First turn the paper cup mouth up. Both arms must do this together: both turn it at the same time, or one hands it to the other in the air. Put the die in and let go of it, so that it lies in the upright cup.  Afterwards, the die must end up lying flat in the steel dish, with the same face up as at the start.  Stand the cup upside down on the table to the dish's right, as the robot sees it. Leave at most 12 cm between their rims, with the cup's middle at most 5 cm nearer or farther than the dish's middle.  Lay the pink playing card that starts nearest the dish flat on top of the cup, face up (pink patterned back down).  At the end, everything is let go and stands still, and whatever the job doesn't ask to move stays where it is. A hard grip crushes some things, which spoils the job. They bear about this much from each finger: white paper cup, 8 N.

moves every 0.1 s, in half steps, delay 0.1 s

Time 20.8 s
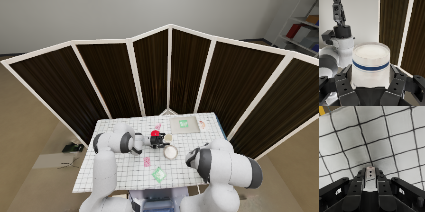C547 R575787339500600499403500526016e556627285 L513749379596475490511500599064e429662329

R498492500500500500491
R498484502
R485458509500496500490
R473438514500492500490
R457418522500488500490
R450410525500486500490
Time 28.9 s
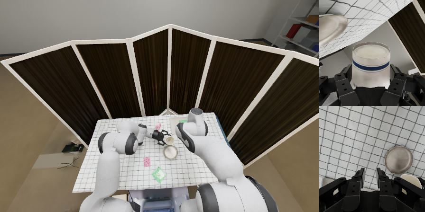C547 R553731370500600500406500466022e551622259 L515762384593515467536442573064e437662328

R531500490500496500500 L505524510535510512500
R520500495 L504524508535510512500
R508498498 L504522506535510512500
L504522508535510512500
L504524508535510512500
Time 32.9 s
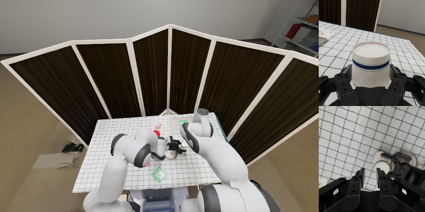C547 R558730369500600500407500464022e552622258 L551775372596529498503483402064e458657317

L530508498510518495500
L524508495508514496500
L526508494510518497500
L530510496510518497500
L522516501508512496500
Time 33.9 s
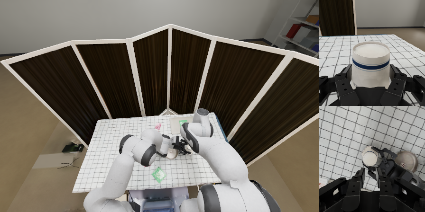C547 R558730369500600500407500464022e552622258 L561780370595525481482496402064e463668322

L500514500
L502508500
L502504502
L502504500
L502504500
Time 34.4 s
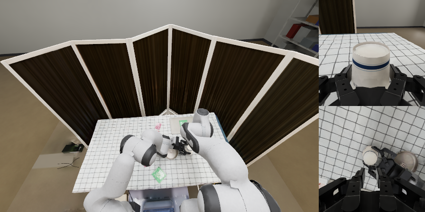C547 R558730369500600500407500464022e552622258 L561782370595525481481496402064e464670322

L502504500500502498521
L502502500500502498521
L500504500500500500518
L500502500500500500509
hold
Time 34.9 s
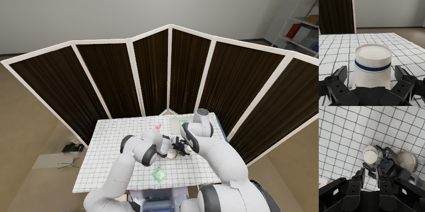C547 R558730369500600500407500464022e552622258 L561782370595525480481495402085e464670323

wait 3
L490494501
L482484503
L460468506502502502500
L444456505504504504500
L432460500508508508500
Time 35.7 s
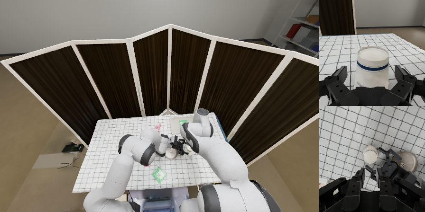C547 R558730369500600500407500464022e552622258 L554777371594526480480497402085e461665321

L432470492511512511500
L437484484515518515500
L435490482519522519500
L431494482521522521500
L431494480521522521500
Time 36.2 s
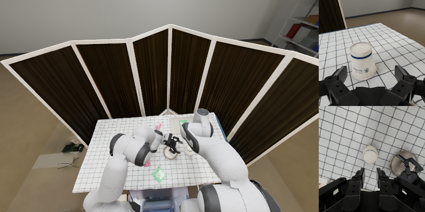C547 R558730369500600500407500464022e552622258 L538772369587541472466507406085e456654316

L431496478521522521500
L431496482523522521500
L431492482523522521500
L431494480521522521500
L431494480521522521487
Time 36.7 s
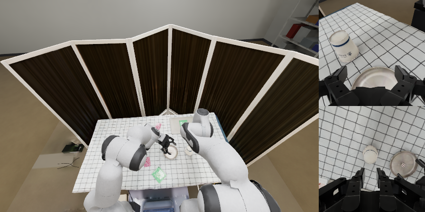C547 R558730369500600500407500464022e552622258 L520771365570563466445517418085e452644308

L429496482521522521487
L429500482523522523491
L431504484523522521500
L433510482523522521500
L431514482521522521500
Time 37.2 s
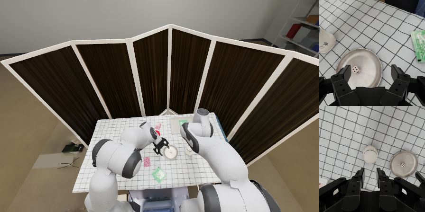C547 R558730369500600500407500464022e552622258 L500771360547583469424519437072e448636298

L431516484521522521500
L431516484523522521500
L431514484523522521500
L431514482523522521500
L431514486521522521500
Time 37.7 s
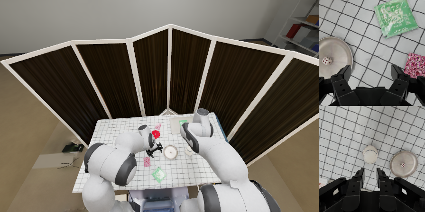C547 R558730369500600500407500464022e552622258 L481776356524595479410514458072e444632291

L433514486521520519500
L460506492513512511500
L468504492511510511500
L468506496511512511500
L462508494513510513500
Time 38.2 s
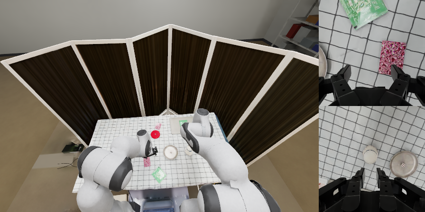C547 R558730369500600500407500464022e552622258 L470778354511599489404507471072e442629287

L470504492510508509500
L480500497508506506500
L484502499508506504500
L484502497508506504500
L486502495506504504500
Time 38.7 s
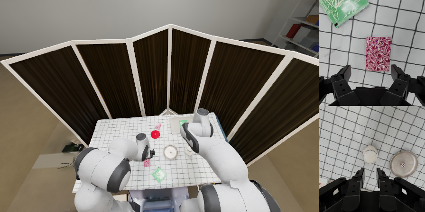C547 R558730369500600500407500464022e552622258 L463780352503600496402503479072e440628286

L488500499506504504500
L490500501504504504500
L492500498504504502500
L494500498504504502500
L496500500
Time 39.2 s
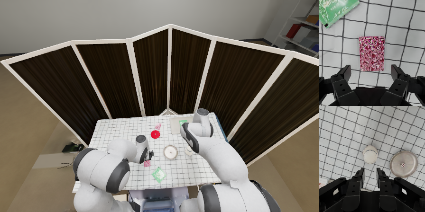C547 R558730369500600500407500464022e552622258 L461780352501600499402500482072e440628285

hold
L502498502
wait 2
L500506502
L500512500
L500526500500498500500
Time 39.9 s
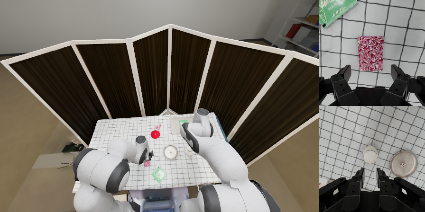C547 R558730369500600500407500464022e552622258 L460781352500600500402500483072e440628286

L502532502
L502530504
L504518504
L502512502
L502512502
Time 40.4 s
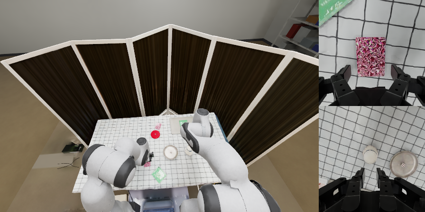C547 R558730369500600500407500464022e552622258 L460787352500600500402500482072e444631291

L500516502500498500500
L502518502
L502514502
L502510502
L500508502
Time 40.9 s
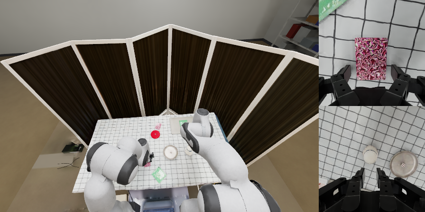C547 R558730369500600500407500464022e552622258 L460790352500600500402500481072e446633293

L500506500500500500475
L500504500500500500475
L502500502500500498479
L500502500500500500489
L494504500
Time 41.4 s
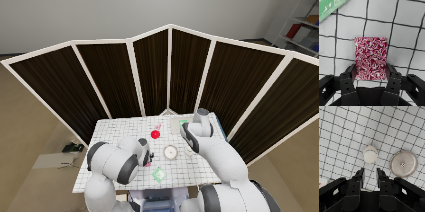C547 R558730369500600500407500464022e552622258 L461790352500600500402500480051e446633294

L496504498500500500495
L496504498500500500495
L496504498
L496504498
L496504498
L496504498
L496504498
L496504498
L496504498
L496504498
L496504498
L496504498
L496504498
L496504498
L496504498
L496504498
L496504498
L496504498
L496504498
R496506502496502500509 L496498498
R492512502492504498509 L496490498
